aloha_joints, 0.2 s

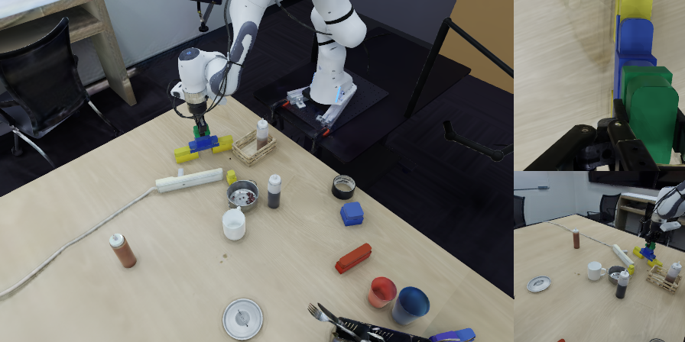R joints -10 30 -6 -118 5 149 -1, 570 -154 133, 0 0 -100, 32 95 0, 31. Camera 1091 795 1122, -42 -49 -76, -76 65 0
[-0.168, 0.520, -0.097, -2.065, 0.089, 2.603, -0.023, 0.35]

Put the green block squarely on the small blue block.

[-0.173, 0.567, -0.093, -2.040, 0.095, 2.624, -0.027, 0.00]
